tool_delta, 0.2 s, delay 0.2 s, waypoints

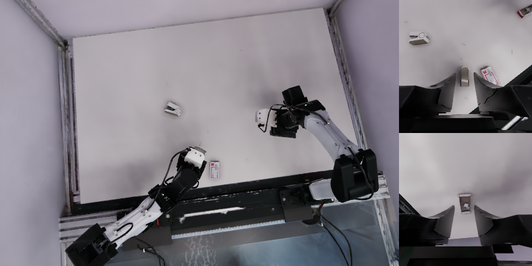R 325 1110 253, -23 97 1, 3 -1 100, 50. L -12 1089 131, 38 51 77, 90 0 -45, 42. Camera 1163, 0 98 20, 100 0 0

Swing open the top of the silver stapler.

R498496489503533498501 L500501500500500501499
